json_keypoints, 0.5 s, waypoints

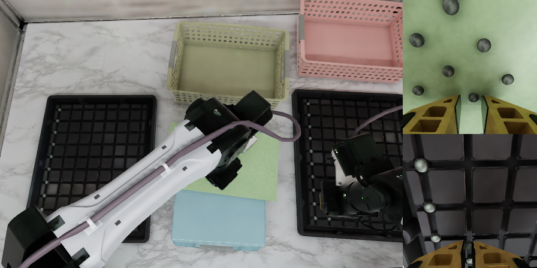R 190 -254 39, -1 0 -100, -8 -100 0, 7. L 264 13 100, -1 1 -100, -73 -69 0, 18. Camera 145 32 694, 32 0 -95, -3 -100 -1
{"right": {"points": [190.4, -253.7, 159.2, 190.7, -240.4, 39.1, 188.5, -267.7, 39.2]}, "left": {"points": [265.1, 12.3, 220.1, 249.9, 0.3, 100.1, 277.4, 26.1, 100.0]}}

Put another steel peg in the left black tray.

{"right": {"points": [189.5, -254.9, 153.2, 189.3, -243.5, 33.2, 187.8, -266.3, 33.2]}, "left": {"points": [262.8, 11.7, 220.1, 248.8, -1.6, 100.2, 276.3, 24.3, 100.1]}}
